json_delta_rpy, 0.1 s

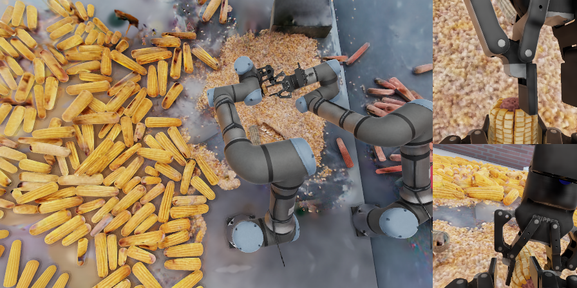R 659 105 123, -14 93 -34, 94 23 24, 42. L 686 135 76, 5 -41 -91, -99 -12 1, 51. Camera 124 416 1240, 25 -2 -97, -8 -100 0

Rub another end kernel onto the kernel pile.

{"right": {"position": {"x": 0.6, "y": -1.2, "z": 0.0}, "grip": 0.47}, "left": {"grip": 0.12}}
